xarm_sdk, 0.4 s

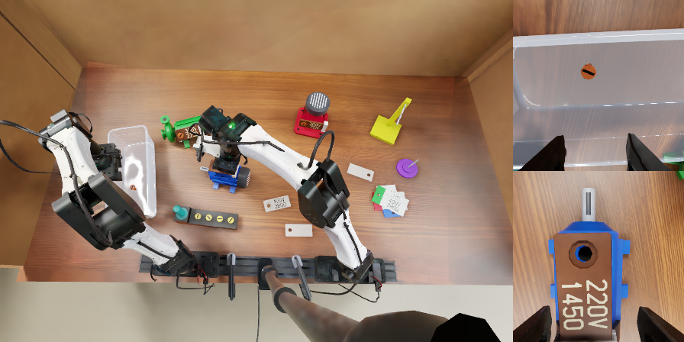R 299 141 125, 6 26 -96, 98 -19 1, 55. L 244 456 151, 0 0 -100, 98 18 0, 37. Camera -37 23 930, 36 2 -93, 4 -100 -1
right.set_servo_cartesian([299.5, 140.5, 125.0, 179.1, -15.4, 79.2])
right.set_gripper_position(491)
left.set_servo_cartesian([244.1, 456.0, 150.6, -180.0, 0.1, 100.3])
left.set_gripper_position(330)

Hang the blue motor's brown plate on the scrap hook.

right.set_servo_cartesian([294.9, 146.1, 122.5, 180.1, -15.7, 80.3])
right.set_gripper_position(485)
left.set_servo_cartesian([244.0, 455.9, 150.9, -180.0, 0.1, 100.3])
left.set_gripper_position(341)
